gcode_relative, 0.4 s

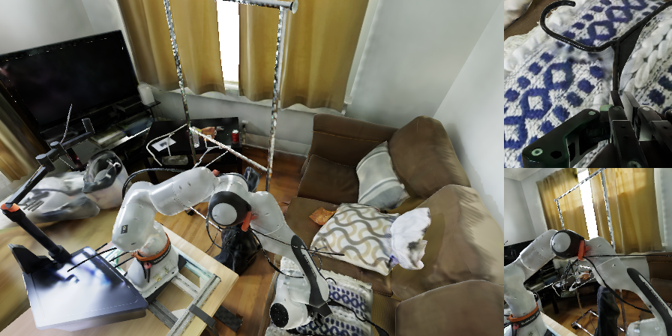R 244 -636 186, 56 -32 -76, -55 -83 -5, 6. Camera -196 -585 1303, 62 40 -68, 54 -84 0

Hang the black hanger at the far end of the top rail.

G91 G1 X0.2 Y-0.3 Z1.6 A-0.1 B0.3 C0.0 S0.3
